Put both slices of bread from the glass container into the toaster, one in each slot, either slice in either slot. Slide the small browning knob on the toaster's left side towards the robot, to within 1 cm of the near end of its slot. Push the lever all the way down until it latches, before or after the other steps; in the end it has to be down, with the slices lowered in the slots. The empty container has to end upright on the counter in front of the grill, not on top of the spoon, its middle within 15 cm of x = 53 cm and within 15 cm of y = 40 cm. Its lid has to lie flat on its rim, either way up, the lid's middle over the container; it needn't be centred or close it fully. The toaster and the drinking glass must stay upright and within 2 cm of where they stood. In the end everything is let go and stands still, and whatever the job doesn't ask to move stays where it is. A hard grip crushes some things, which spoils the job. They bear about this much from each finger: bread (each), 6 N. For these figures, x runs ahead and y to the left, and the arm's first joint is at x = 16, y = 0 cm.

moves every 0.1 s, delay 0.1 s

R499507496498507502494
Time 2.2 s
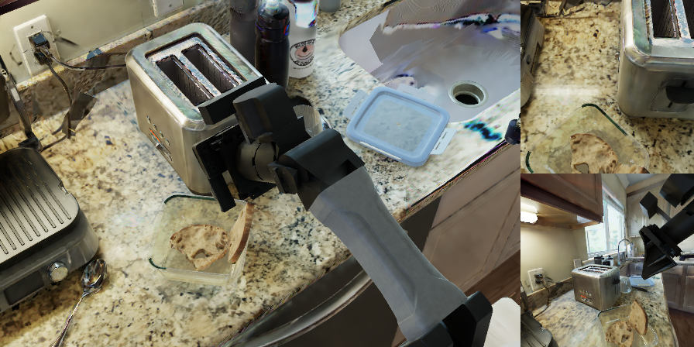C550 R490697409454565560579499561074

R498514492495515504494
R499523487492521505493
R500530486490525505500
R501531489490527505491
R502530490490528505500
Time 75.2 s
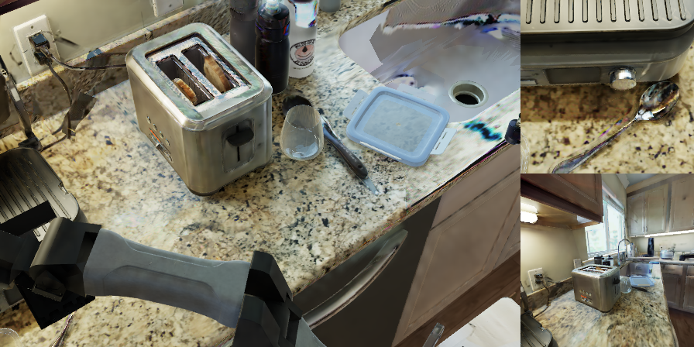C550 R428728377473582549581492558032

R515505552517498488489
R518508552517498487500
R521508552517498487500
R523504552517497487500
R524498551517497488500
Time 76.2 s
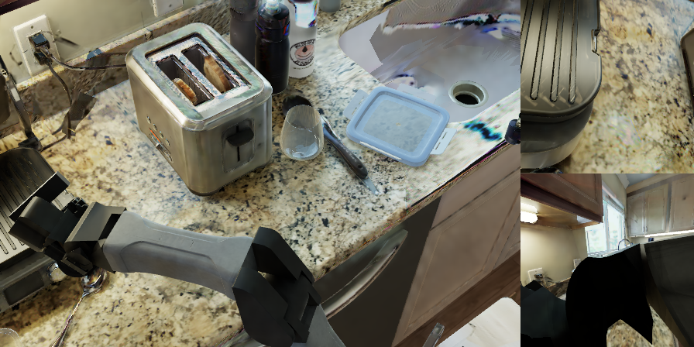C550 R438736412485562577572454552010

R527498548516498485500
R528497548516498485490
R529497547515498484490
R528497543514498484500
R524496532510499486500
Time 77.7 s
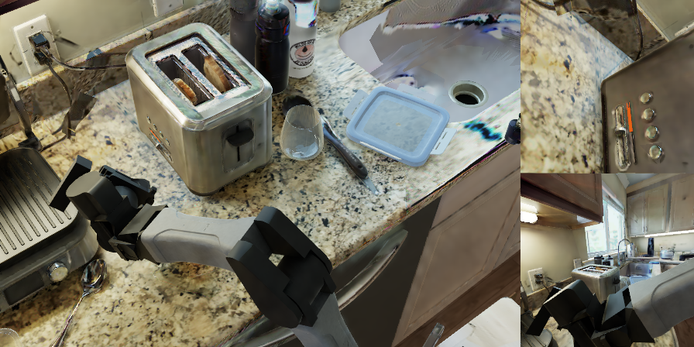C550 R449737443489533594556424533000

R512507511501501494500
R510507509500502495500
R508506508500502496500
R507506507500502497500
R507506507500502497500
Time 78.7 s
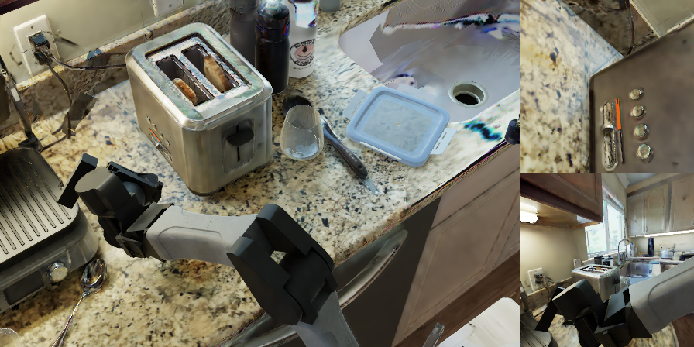C550 R452738445493533594552421532000

R499503500
hold
hold
hold
R494502514
R490505528
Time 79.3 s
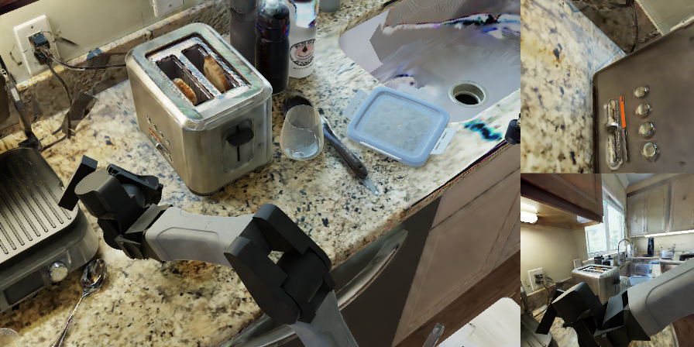C550 R452739446493533594552421532000

R486507539
R489504529
R487502528500497501500
R482501531500496501500
R479503538500496501500
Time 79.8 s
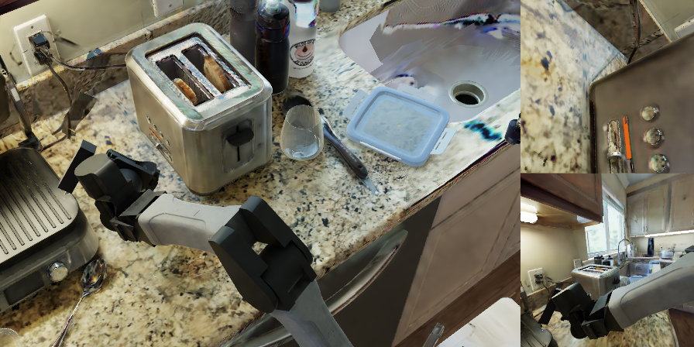C550 R448743460495532595553420529000

R486504528499497500500
R493505526499497500500
R495502528499496500500
R500499524499496501500
R506498518499497501500
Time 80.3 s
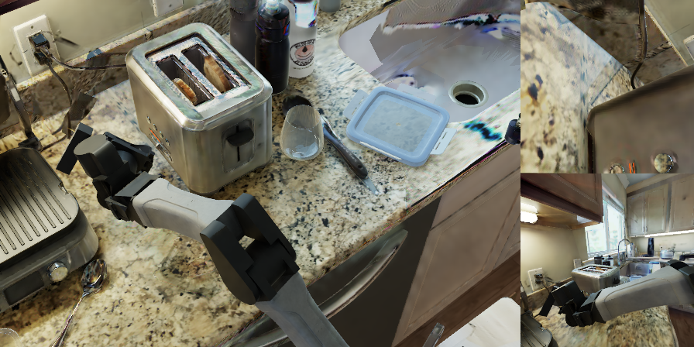C550 R447746472495532594552420530000

R505498507499497501500
R502498500
R504499497
R505499494
R507498492
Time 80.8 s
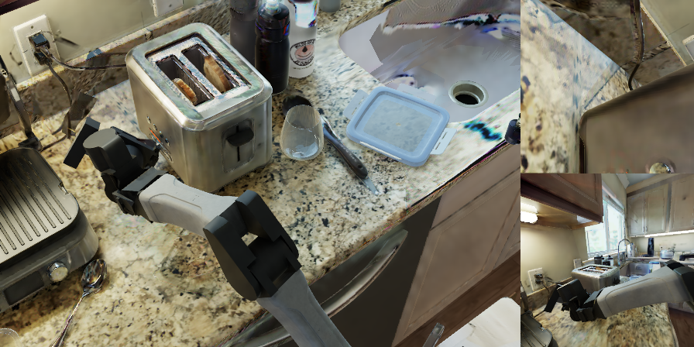C550 R448746473493532595553421530000

R507498491
R507499491
R508499490
R508499490
R509499490
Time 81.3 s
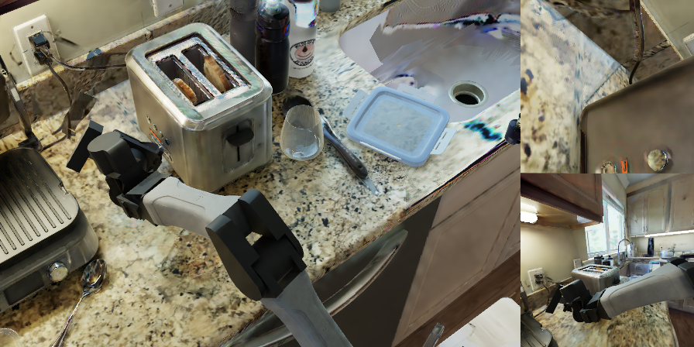C550 R449746471492532594553421531000

R508499490
R509499489
R509500489
R509500489
R509500489
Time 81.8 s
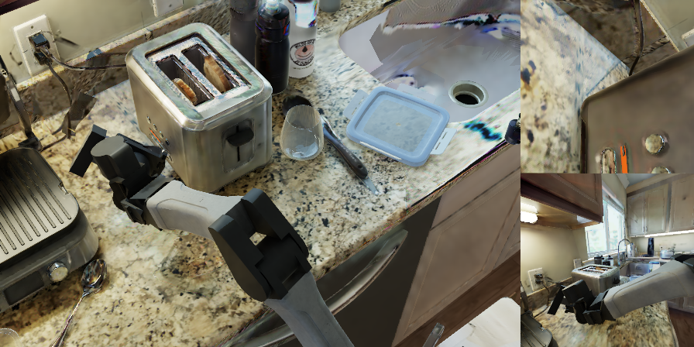C550 R451746469492532594553421531000

R509500489
R509500489
R509500489
R509501489
R510501489
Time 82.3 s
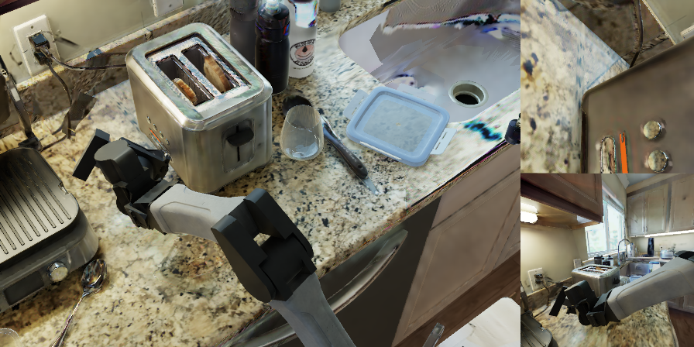C550 R452746467491532594552421532000

R508501490
R508501491
R508501492498502498500
R508501492498502498500
R508500492498502498500
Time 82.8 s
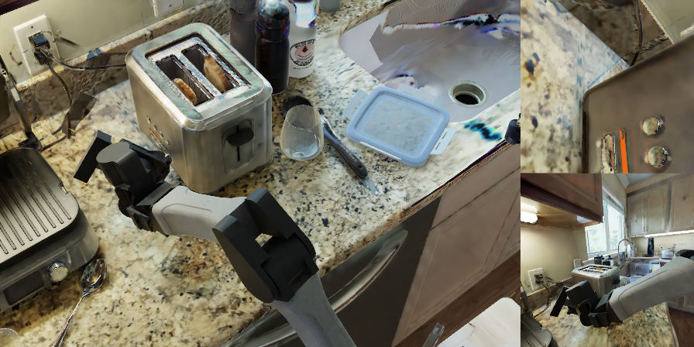C550 R452746466490532594553421532000

R508501493499502498500
R508501493499503498500
R508501493499503498500
R508501494499503498500
R508501494499503498500
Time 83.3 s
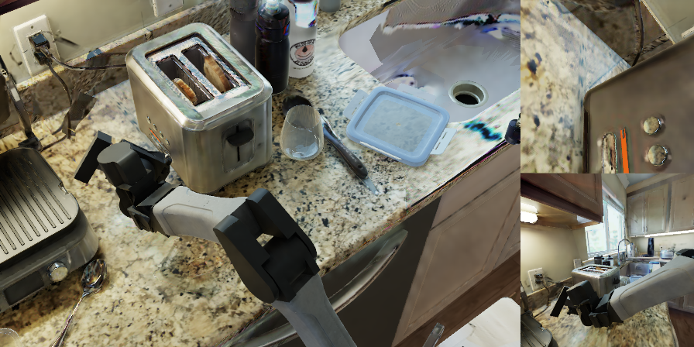C550 R452746466489532594553422533000

R500498489499503498500
R492496484498503499500
R498482468495503504500
R503467454493502510500
R506446449494501518500
R505427450497501525500
R511428456496500529500
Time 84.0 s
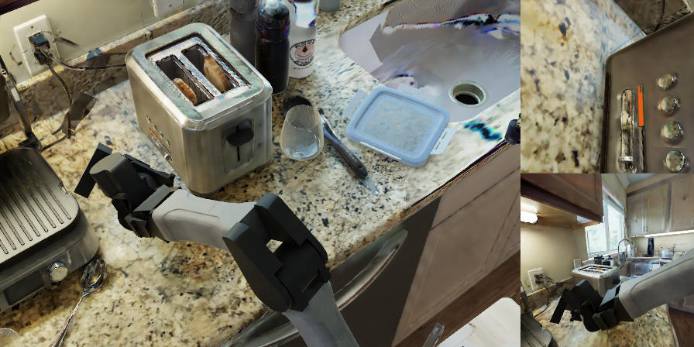C550 R458740450492544590554426541000

R517442460492498529500
R523461471489497527500
R524472481488496526500
R521481491489497522500
R522483493489496521500
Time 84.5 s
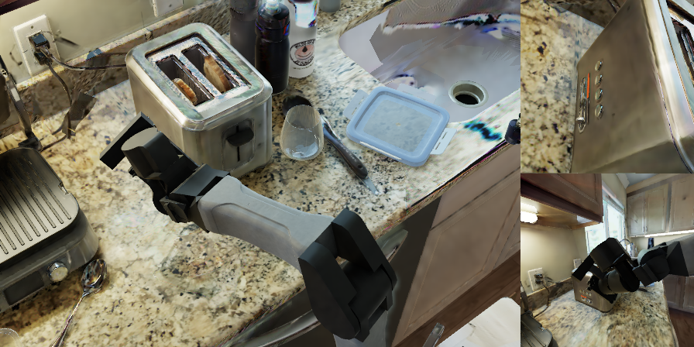C550 R470723440481549585573449546000

R522482491489494521500
R522481491490494520500
R523479497491494521500
R523481500490493522500
R519487500490493519500
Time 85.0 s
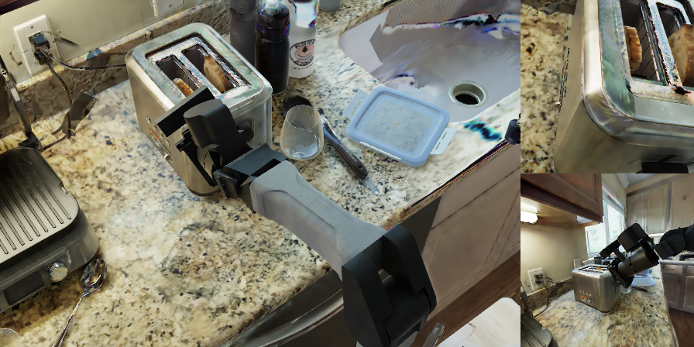C550 R485718441471555578581471551000

R513491505491493518500
R505492508493492516500
R503491511494492515500
R500490512495493513500
R496489512496493512500
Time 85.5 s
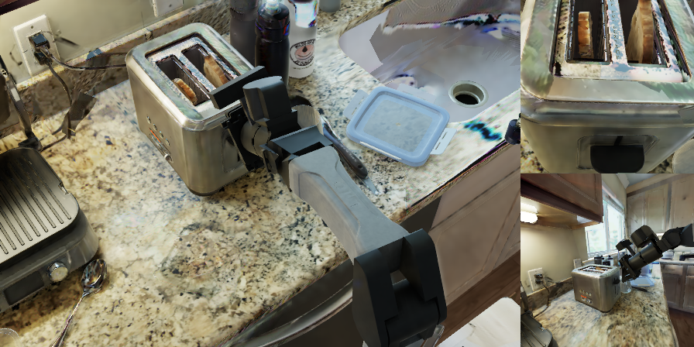C550 R494719446462558572584489553000

R494489509498494511500
R492489508499495509500
R491489509500496507500
R490489511501497506500
R491490511501497505500
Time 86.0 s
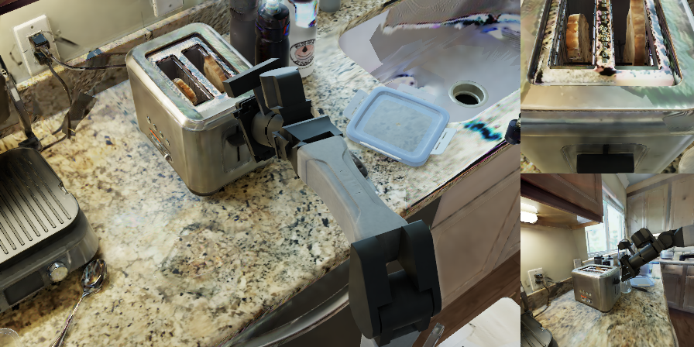C550 R495720449456558568583496556000

R492489511501498505500
R492488511502498505500
R493487508502498505500
R493487506502498504500
R493485506503498504500
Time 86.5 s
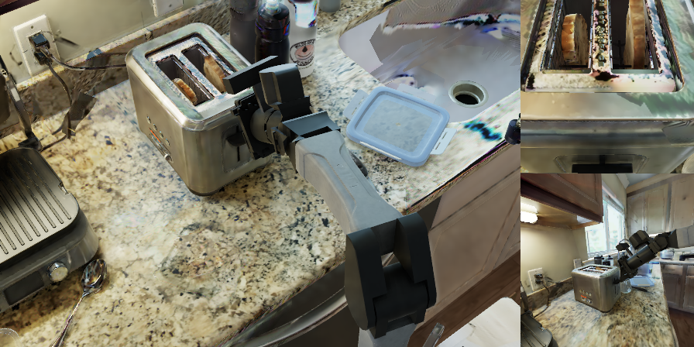C550 R494721451456559568582497557000

R494485505503498504500
R494486505502498504500
R494486505503498504500
R495489503502499504500
R497495501
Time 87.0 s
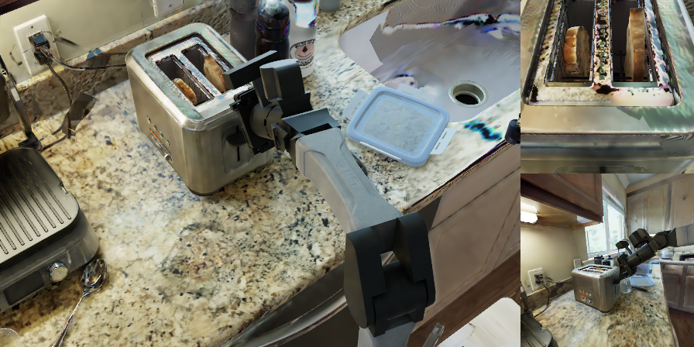C550 R493719452453556568582498557000

R498497500
R499497501
R500498501
hold
hold
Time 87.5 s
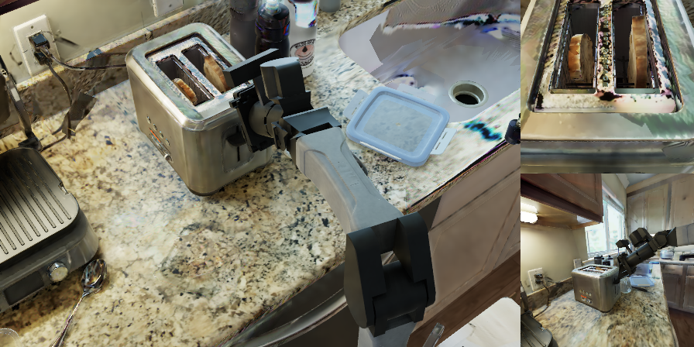C550 R492718452452555568582499558000

hold
R500504500
R499507501
R499512500
R499518499
R500525497496500498500
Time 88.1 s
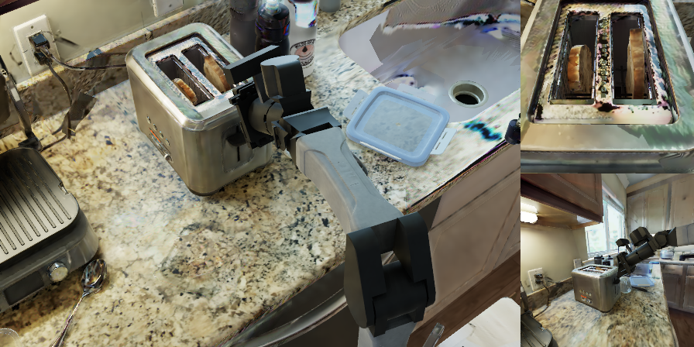C550 R492716454451552571582498558000

R501530495495500497500
R501533495495500497500
R501533495496500498500
R501533495496500498500
R501533494495500497500
